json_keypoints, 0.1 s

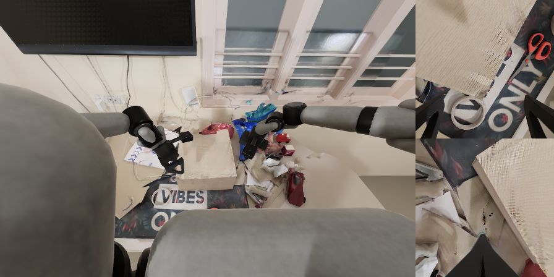R 444 -113 183, -10 22 -97, 51 85 14, 0. L 388 168 190, -3 -35 -93, -85 -48 21, 78. Base. Camera 63 61 676, 70 -2 -72, -1 -100 1
{"right": {"points": [456.0, -139.4, 299.3, 438.7, -121.4, 181.4, 448.9, -104.4, 184.2]}, "left": {"points": [391.7, 211.0, 302.6, 346.5, 144.7, 200.8, 429.3, 192.1, 180.0]}, "base": [0.0, 0.0, 0.000]}

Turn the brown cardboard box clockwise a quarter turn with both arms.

{"right": {"points": [466.0, -136.3, 295.7, 448.2, -117.9, 178.0, 457.2, -100.3, 181.1]}, "left": {"points": [399.4, 221.5, 299.7, 355.5, 152.5, 199.0, 437.6, 203.2, 177.0]}, "base": [0.0, 0.0, 0.001]}
